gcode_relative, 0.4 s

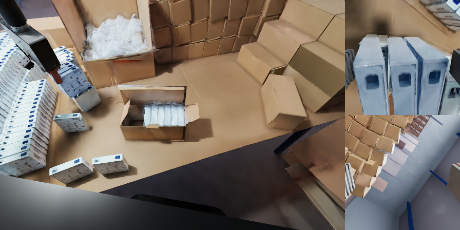R 434 -444 467, 77 63 -11, -27 47 84, 70. L 484 483 181, 7 14 -99, 46 88 16, 69. Base. Head 10 52. Camera 105 9 539, 61 9 -79, 16 -99 1

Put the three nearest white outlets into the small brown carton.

T2 G91 G1 X1.1 Y2.5 Z-3.8 A-2.9 B1.0 C-0.2 S69.9
